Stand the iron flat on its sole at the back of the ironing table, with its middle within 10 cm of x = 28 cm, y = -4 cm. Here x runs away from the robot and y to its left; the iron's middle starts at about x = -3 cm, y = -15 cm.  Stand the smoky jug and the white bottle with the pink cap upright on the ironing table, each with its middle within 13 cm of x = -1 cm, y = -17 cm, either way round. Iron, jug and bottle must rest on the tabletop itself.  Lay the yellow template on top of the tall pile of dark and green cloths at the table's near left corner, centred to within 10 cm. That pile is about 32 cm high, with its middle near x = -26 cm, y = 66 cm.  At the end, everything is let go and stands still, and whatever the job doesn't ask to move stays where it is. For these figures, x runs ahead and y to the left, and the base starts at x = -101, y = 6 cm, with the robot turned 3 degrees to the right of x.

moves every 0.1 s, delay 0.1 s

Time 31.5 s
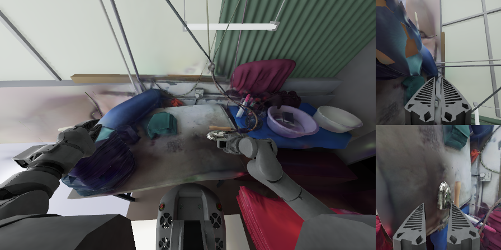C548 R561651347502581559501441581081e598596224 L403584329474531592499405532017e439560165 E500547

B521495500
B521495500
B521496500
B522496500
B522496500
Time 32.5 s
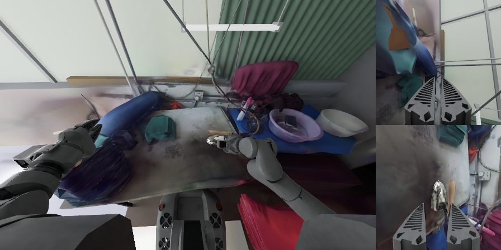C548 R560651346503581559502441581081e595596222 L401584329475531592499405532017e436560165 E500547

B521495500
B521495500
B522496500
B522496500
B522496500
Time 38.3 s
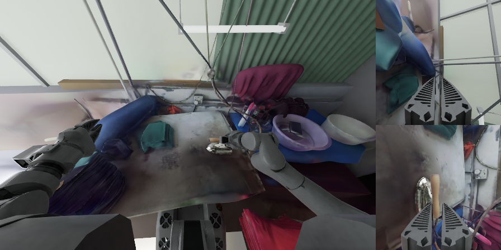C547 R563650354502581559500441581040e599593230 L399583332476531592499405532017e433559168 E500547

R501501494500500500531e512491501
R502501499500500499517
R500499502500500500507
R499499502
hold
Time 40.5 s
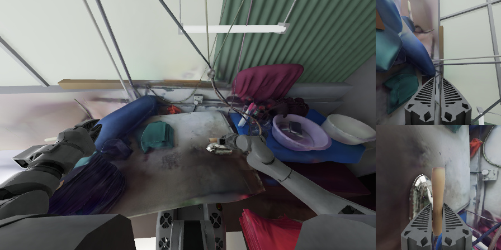C547 R563666363499581559497441581033e598594235 L399583332476531592499405532017e433559168 E500547

R499500500500499500468
hold
hold
hold
hold
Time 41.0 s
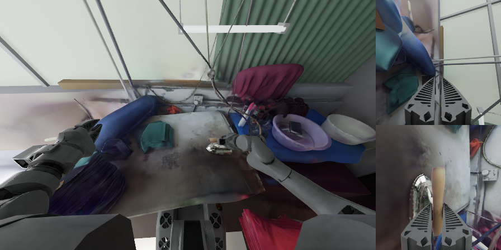C547 R563666363499581559497441581033e598594235 L399583332476531592499405532017e433559168 E500547

R500498500
R500497500
R500493500
R501490501
R502485503
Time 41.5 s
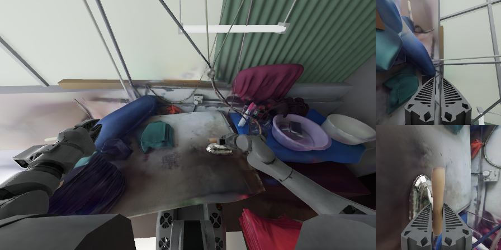C547 R562666362498582557496443582033e599593235 L399583332476531592499405532017e433559168 E500547

R503481506
R503477508503501499490
R504475509503501499490
R505473511504501499490
R505474511504501499490
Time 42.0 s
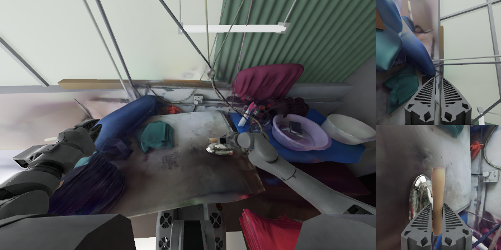C547 R562661360498583556497444583033e601592236 L399583332476531592499405532017e433559168 E500547

R505479511504501499490
R505482511504501499490
R505484511504501499490e507495506
R504487511504501499490e506495506
R503488510503501499490
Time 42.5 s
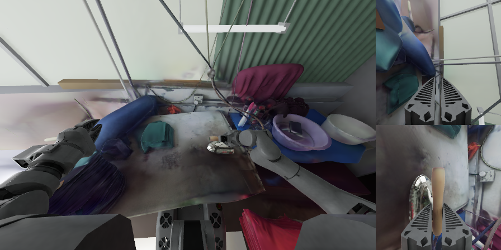C547 R562657360498583556497444583033e602591237 L399583332476531592499405532017e433559168 E500547

R503488510503501500490
R503489510504500500490
R503490510504500499490
R501494505
R500497502
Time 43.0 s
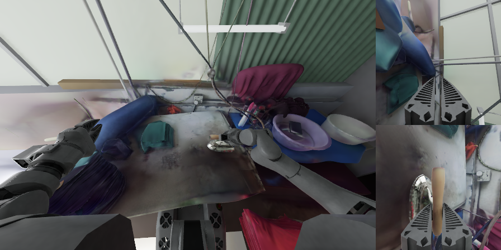C547 R563655362499581558497442581033e603590238 L399583332476531592499405532017e433559168 E500547

R501496504
R502496503
R502497503
R501498502
hold
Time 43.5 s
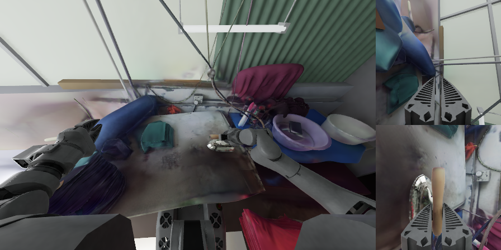C547 R563655363499581559496441581033e603591238 L399583332476531592499405532017e433559168 E500547

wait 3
R492500499
R484499499
R468499499499498501490
R456496501
R449495503501497501490
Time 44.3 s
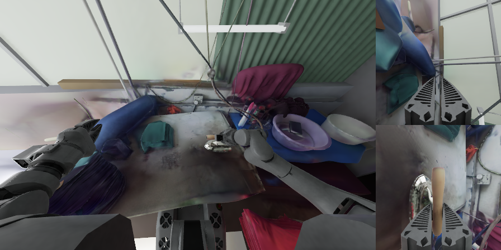C547 R555655362499581558495442581033e599593241 L399583332476531592499405532017e433559168 E500547

R448494505e478510525
R448495510500497501490e477508531
R451494517500496501490
R457490532502495500490
R457495535501494501490
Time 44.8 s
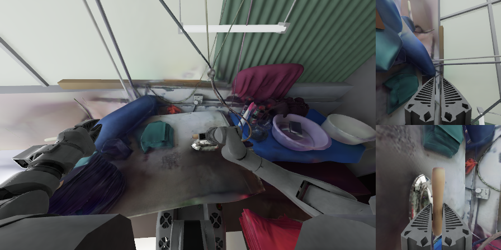C547 R530655366495581558491442581033e587598254 L399583332476531592499405532017e433559168 E500547

R463497541501494501490
R468497545501493500490e482491541
R475497549500493500490e486487543
R481494554501493500490
R486492557502494500490
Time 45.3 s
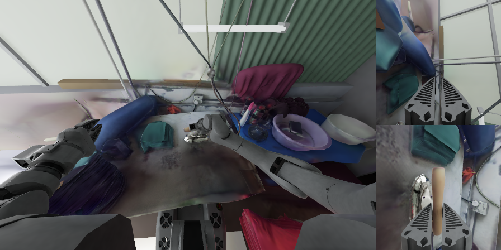C547 R516656387489582556482443580033e577596272 L399583332476531592499405532017e433559168 E500547

R487495554501493501490
R491496553501494501490
R494495555501494500490
R496496554501495500490
R496495554501495501490
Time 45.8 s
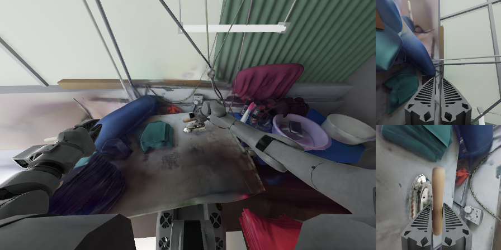C547 R514657413484582556475442578033e567587288 L399583332476531592499405532017e433559168 E500547

R495504542501495501490
R494513530500496501490
R493517513
R492514503
R491508499
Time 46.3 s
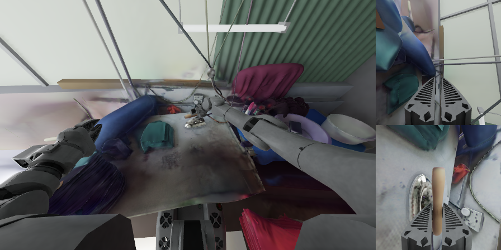C548 R516664429482581555471442576033e555577300 L399583332476531592499405532017e433559167 E500547

R492504498
R494501499
R494502498
R494501497500499501540
R494501496500499501540
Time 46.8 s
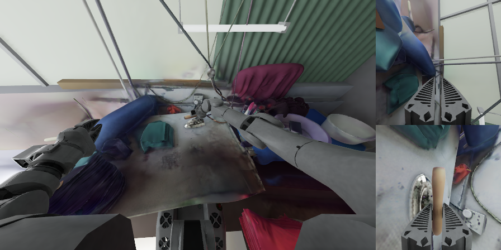C548 R515666430481581556471441575035e552575301 L399583332476531592499405532017e433559167 E500547

R495501495499499501538
R500507492498500500512
R500507492
R500507492
R500507492
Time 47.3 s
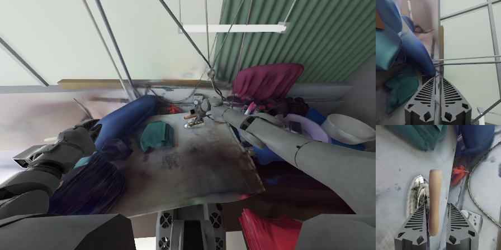C547 R513664431480580557471440574074e552575301 L399583332476531592499405532017e433559168 E500547

R500505494
R501503496
hold
hold
hold
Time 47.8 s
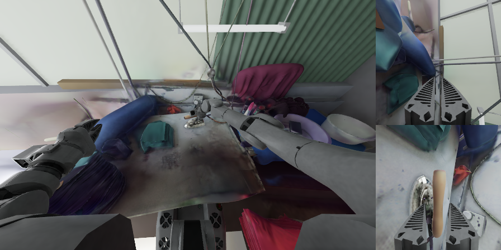C547 R514666429480581556471441575074e553577300 L399583332476531592499405532017e433559168 E500547

hold
R502491495
R504483489
R512470480500502501500
R520460472501503501500
R534465470504510507509
R545476470505517512509
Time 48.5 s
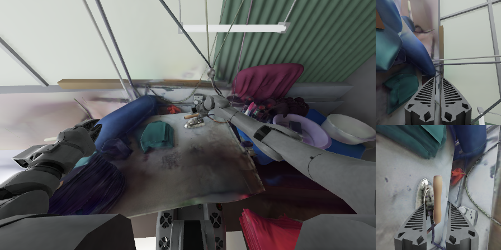C547 R517652420479579557476439576075e568584292 L399583332476531592499405532017e433559168 E500547

R549491469504521514512
R545496472505521514508
R543498472505521514512
R543498472505521515509
R543498472505521515512
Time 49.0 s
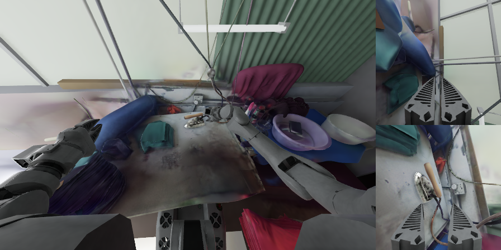C547 R540643409484567572519430569093e581596268 L399583332476531592499405532017e433559168 E500547

R542500472504521515508
R542500473504521515512
R542500474504521515509
R544501475504521516513
R545502476504521516509
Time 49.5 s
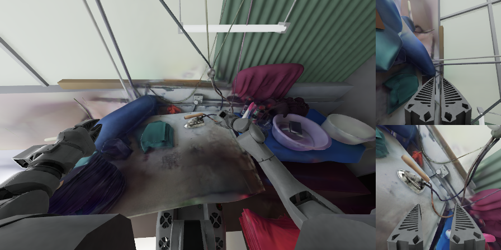C547 R563640398497557582560435547110e576603246 L399583332476531592499405532017e433559168 E500547

R546504477504521515508
R548505478504521516500
R551506479504521516500
R552505481504522515500
R553507482503522515500
